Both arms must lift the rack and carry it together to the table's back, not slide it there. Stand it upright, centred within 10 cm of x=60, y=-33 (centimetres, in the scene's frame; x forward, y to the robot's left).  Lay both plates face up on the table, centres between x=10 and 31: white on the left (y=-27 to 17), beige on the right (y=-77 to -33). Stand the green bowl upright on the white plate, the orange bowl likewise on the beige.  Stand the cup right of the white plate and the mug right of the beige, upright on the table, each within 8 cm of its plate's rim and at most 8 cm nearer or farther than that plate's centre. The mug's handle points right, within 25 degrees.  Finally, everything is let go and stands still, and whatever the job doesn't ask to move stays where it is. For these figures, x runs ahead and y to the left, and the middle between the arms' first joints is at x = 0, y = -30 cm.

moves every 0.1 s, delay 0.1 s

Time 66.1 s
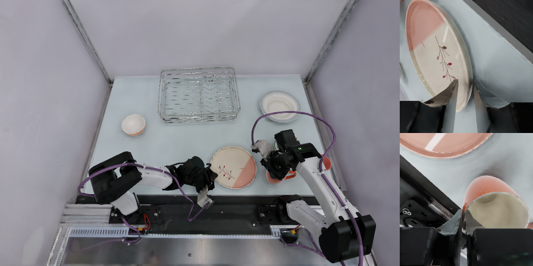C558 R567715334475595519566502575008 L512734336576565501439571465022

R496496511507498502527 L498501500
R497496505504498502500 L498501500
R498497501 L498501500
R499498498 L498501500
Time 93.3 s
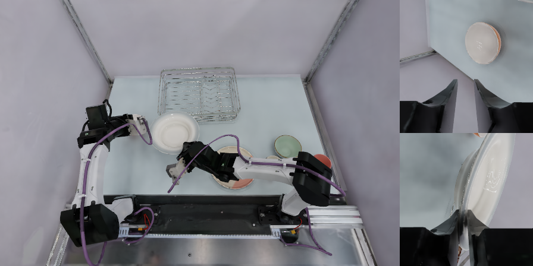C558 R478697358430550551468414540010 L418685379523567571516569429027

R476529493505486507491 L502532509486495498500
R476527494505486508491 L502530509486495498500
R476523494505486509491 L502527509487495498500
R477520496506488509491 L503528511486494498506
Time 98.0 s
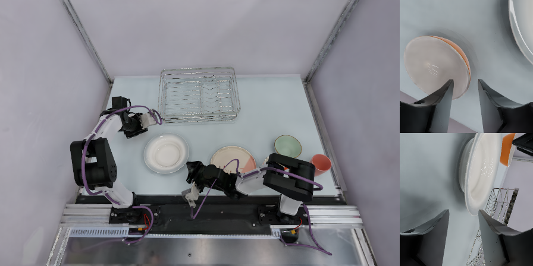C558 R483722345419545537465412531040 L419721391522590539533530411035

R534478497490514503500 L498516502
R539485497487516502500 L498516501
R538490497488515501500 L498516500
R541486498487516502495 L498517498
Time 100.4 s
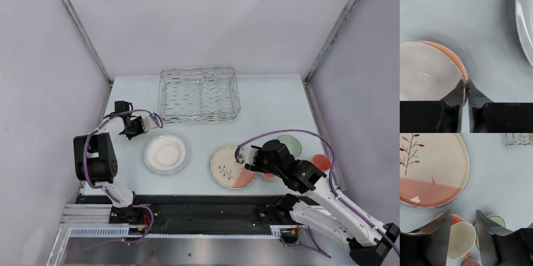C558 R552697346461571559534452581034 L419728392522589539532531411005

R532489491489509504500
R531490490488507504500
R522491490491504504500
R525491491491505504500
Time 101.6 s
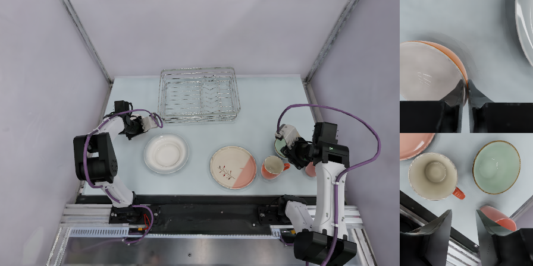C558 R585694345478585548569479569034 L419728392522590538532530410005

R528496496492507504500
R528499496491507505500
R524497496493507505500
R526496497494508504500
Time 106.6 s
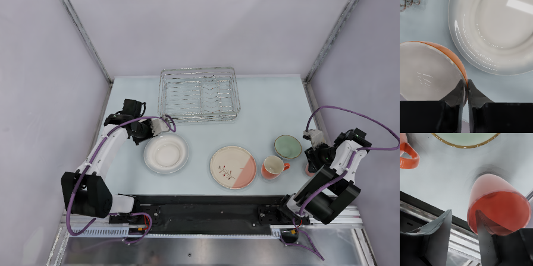C558 R610714342479593530586503550034 L440703371526590535530527408005

R503500505503500497500 L522497488504494502496
R503501505503500497500 L524497489505493502496
R503502505503500497500 L531497487506494502496
R503501505503500497500 L526496492506495501496
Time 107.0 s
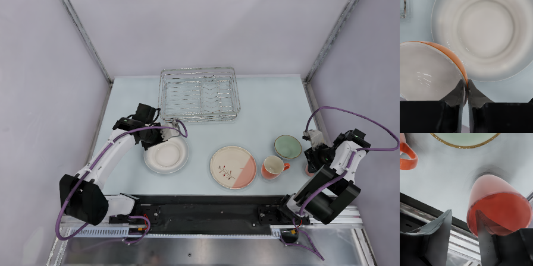C558 R610715342479593530586503550034 L449703364524591532529525408005

R503499506503500497500 L525496494507494500496
R503498506503500497500 L525497495507492501496
R503497506503500497500 L532498493508493501496
R503497505503500497500 L528498496507495500496
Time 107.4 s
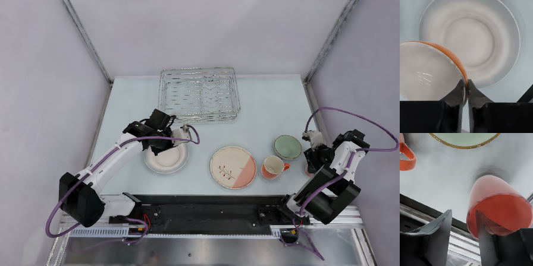C558 R610715342480593530586503550034 L459703358524592532529524407005

R503497505503500497500 L528499499507493499496
R502497504502500497500 L530500501508492499496
R502498503 L539500500508493500496
R501499502 L535496503509495498496
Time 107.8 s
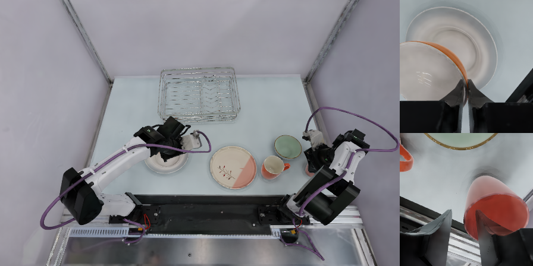C558 R611715343481593532586500550034 L468705352522593530528523407005

L537493506510494497496
L539490508511493496496
L547490506512493496496
L541491507511495495496
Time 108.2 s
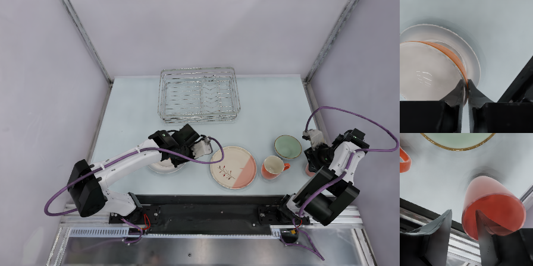C558 R612715343482593532587499550034 L480707347520594529527523407005

L540493507510494495496
L541493508510493495496
L549493505511494495496
L541493505510495495496
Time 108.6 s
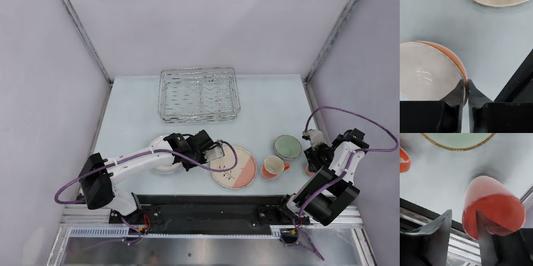C558 R611715343483593532587499550034 L490709344520593530528524407005

R499500500500500501466 L541495505510495495496
R499500500500500501466 L542494507510494494496
R499500500500500501479 L550495506510495495496
L542495505509496495496
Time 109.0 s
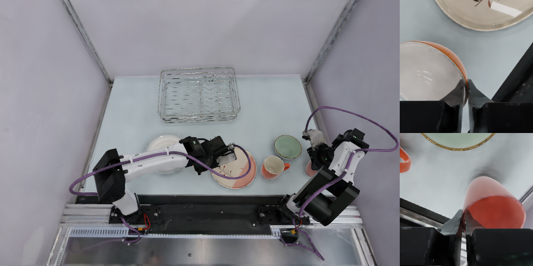C558 R612715343483593532587499550004 L499710342520593530529524407005

L542496505509496495496
L542496507509495495496
L550497508510495495496
L540498506509496496496
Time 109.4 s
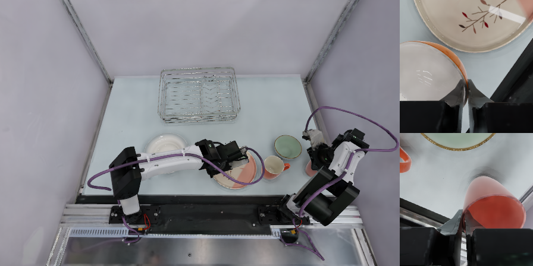C558 R612715343483593532587499550004 L511712340521593531530524408005

L538500506509496496496
L538500507509496497496
L545499509509496496496
L547502507509497496496
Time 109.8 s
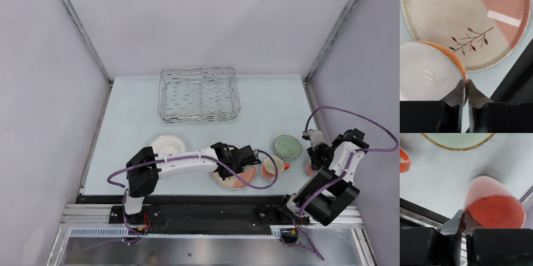C558 R611715343483593532587499550004 L522715339521593531530524408005

L540504504508497497496
L529500505508497498496
L524500507508497497496
L519500508509497497496
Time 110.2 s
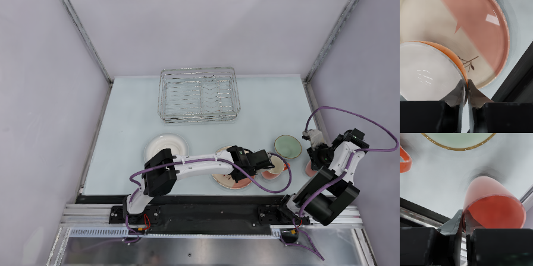C558 R611715343482593532587499550004 L533719338521593531530524408005

L518501509509497497496
L515499509509497497496
L514499509509497497496
L511498509509497496496
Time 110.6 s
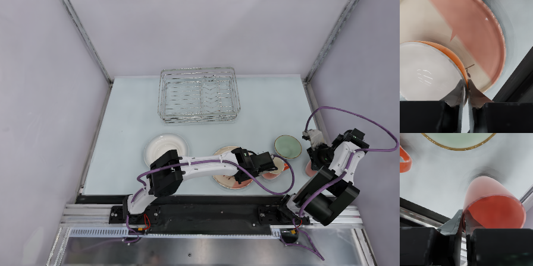C558 R611715343482593532587499550004 L536722337520593531530524408005

L511498510509498495496
L511500510509498495496
L511503510509498496496
L508506509509498497496
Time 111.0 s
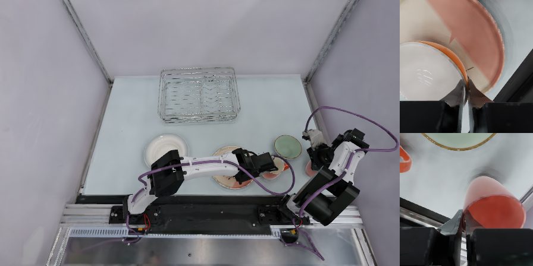C558 R611715343482593532587499550004 L537723338521593532531524408005

L506506508508498498496
L505505508508498498496
L505502508508498498496
L506501508508498497496
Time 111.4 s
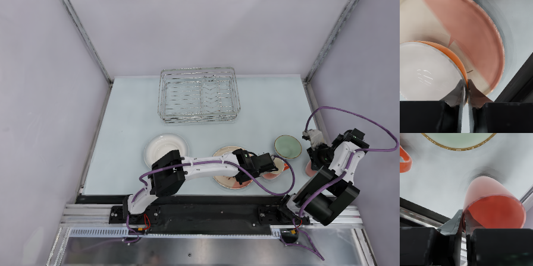C558 R611715343482593532587500550004 L537724338521592532531524408005

L505500508508498498533
L505500508508498498533
L504499507507498498528
L503501504505499498500
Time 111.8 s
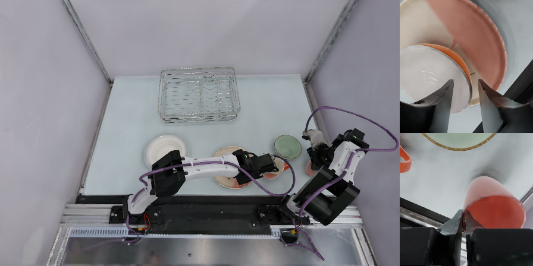C558 R611715343482593532587500550004 L539724339522590537532529410037

L500501502
hold
L501497500
L501497499
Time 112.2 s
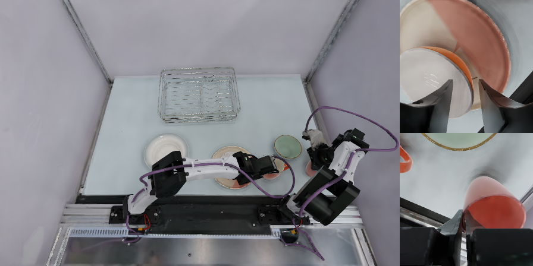C558 R611715343482593532587500550004 L538725340522589539533531411037

L500497499
L500497499
L500497499
L500497499
L500497499
L500498499
L500498499
L500498499
L500497499
L500498499
L500498499
L500498499
R501494499 L501491497
R501489499 L501485495
R499477502 L502471492
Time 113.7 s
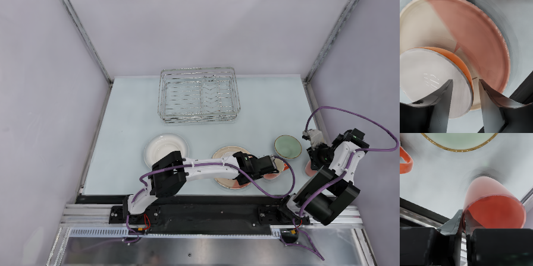C558 R611715343481593532587501550004 L538725340522589539533531411037

R499466505 L506459489
R497456509504500498497 L505456490
R491453510506500500497 L500462492
R489460507506501502497 L493475494
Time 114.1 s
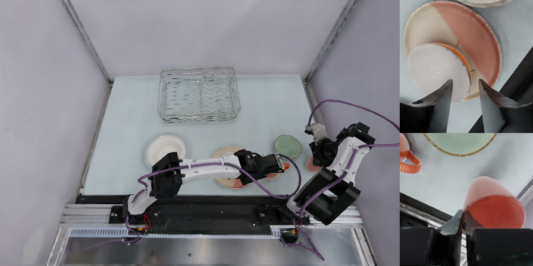C558 R610706346480592534586500551004 L541716337524589539533530410037

R486458506510501505497 L483482502500499503500
R484455506514501506497 L477484508
R487462504513501505497 L480486509
R483465506512502503497 L472487514
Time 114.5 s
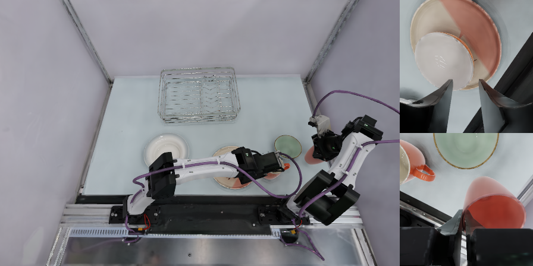C558 R606694349473586544586501551004 L537709336524589539533530410037

R478469507510501502497 L466490521
R476471509508501501497 L461495524500500503500
R470471512507501499497 L462492527
R466473513505502499497 L465491527
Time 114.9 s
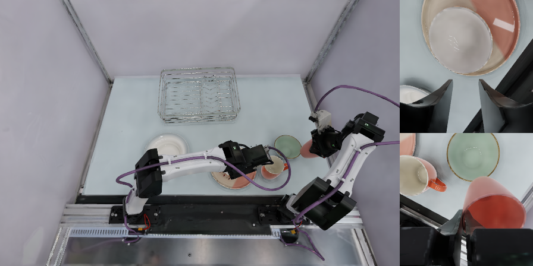C558 R600688351469582548586502552004 L527705340522590539534530411037

R463475514504503498497 L465491527
R478479512504505496497 L476495521
R483481513504508494497 L476496522
R483484514504509493497 L474498522
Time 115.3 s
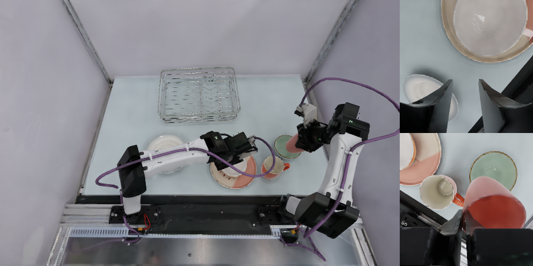C558 R586683354463580547583506556004 L516701346522589539535530411037

R476483517505508493497 L465500524
R484483515506508493497 L472499522
R486484517507510493497 L474496522
R484484519508510493497 L474498522501503500500
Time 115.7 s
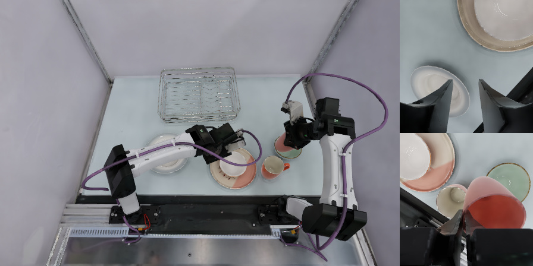C558 R575682355462582544582508557004 L505699352522589539536530412037

R475483521509509493497 L466501524500503502500
R482483520509508494497 L472502521
R484483522510511494497 L472500522
R481484524510511495497 L472501521500504501500
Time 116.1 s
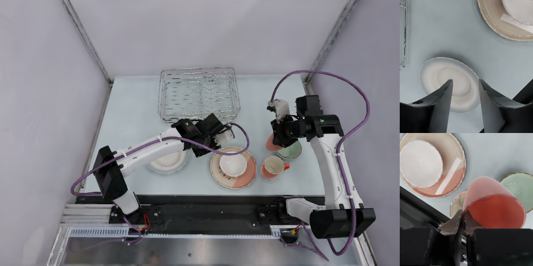C558 R565682356464583542582507557004 L495696358522589540536531412037

R472486526510510495497 L465503523499503501500
R479486525510509496497 L472502521
R480486527511511497497 L473501521500503501500
R477485528512511497497 L473503520500505501500
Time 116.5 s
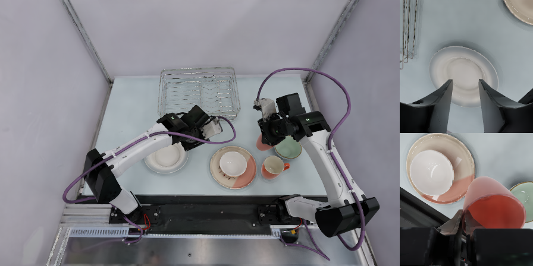C558 R554682357465585540582506557004 L485695364521589540537531412037

R468485528513510498497 L466504523499505502500
R473485526512509499497 L471505520500503501500
R475486527513510499497 L472503521500504501500
R473487527513511500497 L472505519499505501500
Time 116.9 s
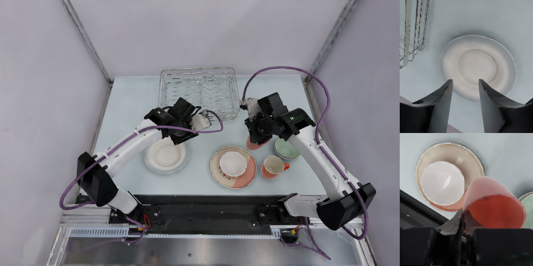C558 R544683358467586540582505557004 L474694369521589541537531413037

R465488528513509500497 L467505523499505501500
R470487525513508501497 L472506520499504501500
R471488527513509501497 L472506519499504501500
R470488527513510501497 L472506519498505501500
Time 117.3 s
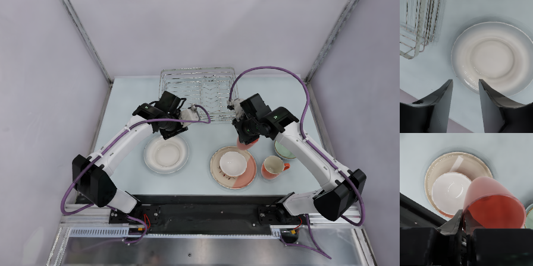C558 R534686360469587539582504557004 L464693375520589541537532413037

R461490526513509501497 L466506522498505500500
R469489525512508501497 L471506519498504500500
R470492525510508500497 L473506519498505501500
R469492527509509500497 L474507520498506500500
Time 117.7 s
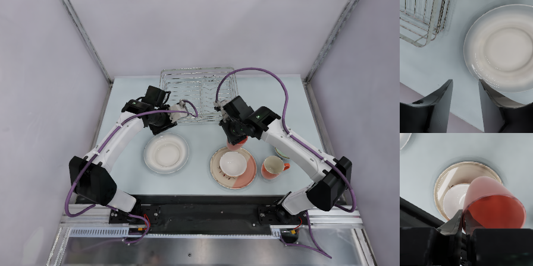C558 R523689361471587539583503556004 L453693380520589542538532413037

R462495527507508499497 L468507523498506500500
R469495521507507499497 L473507522498504500500
R472499519505507498497 L474508523498505500500
R474501518504507497497 L475509523497506500500
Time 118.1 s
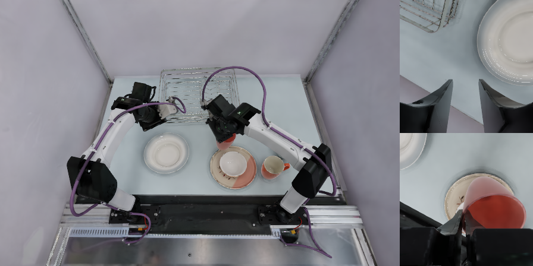C558 R512692364473589536583503555004 L443693385520589542537533413037

R467504519502507496497 L470509526497505499500
R475503516503506496497 L475509521497504499500
R476506513503506495497 L479510518497504499500
R477506511503506496497 L484509516497505499500
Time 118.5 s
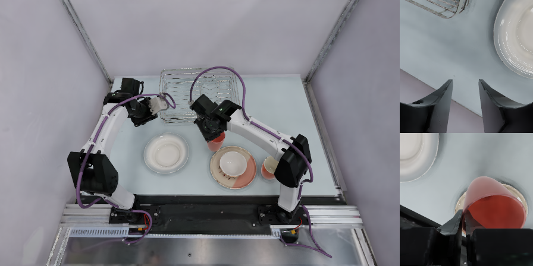C558 R501699365477593529584504554004 L433694390519589542537533413037

R471506513503505496497 L482508518498505499500
R469511512504505497497 L481509518498504499500
R474513510505505497497 L484510515497503499500
R482508509507505498497 L491509512497504498500
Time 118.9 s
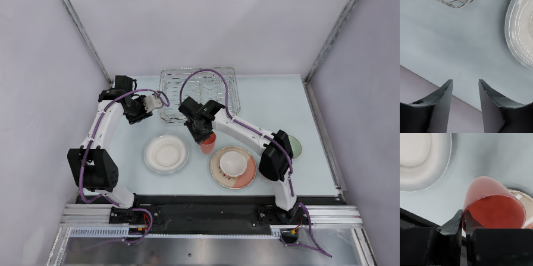C558 R492705366480595525584504553004 L427694394519589542535533413037

R487504510508505499497 L496508509497504498500
R490501513510504500497 L498508507497503498500
R491501515510504501497 L500509506497502498500
R492499516511504501497 L500509506497502498500
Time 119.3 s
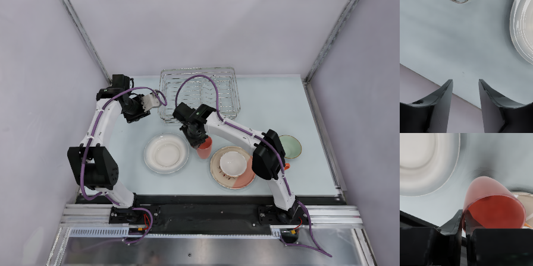C558 R489709364482596523585503553004 L427693394520589541534533412037

R493502516511504501497 L500509506497502498500
R496504515510504500497 L500509506497502498500
R498507514510504499497 L500509505497501498500
R499507514510504499497 L500506503
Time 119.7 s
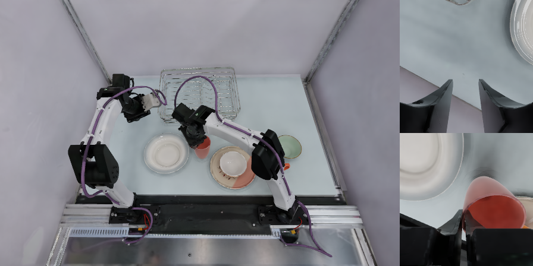C558 R488710365480595524585504553004 L427695395521589540533532411037

R499507514510504499497
R498506514510504499497
R498502514510504500497 L500498500
R498499514510503500497
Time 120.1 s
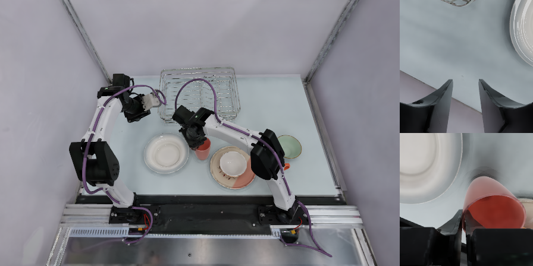C558 R488714365481595523585504552004 L427696396522590539533530411037

R499498514510503499497
R499496514510503499497
R499496514510503499530
R499496514510503499530
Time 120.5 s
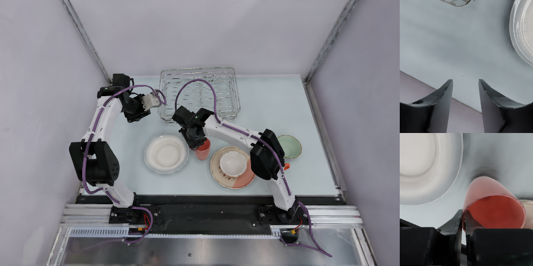C558 R488714365481595524585504552005 L427696396522590538533530411037

R500497513509503499526
R502497510507503499500
R503498507505503499500
R503497504503502499500
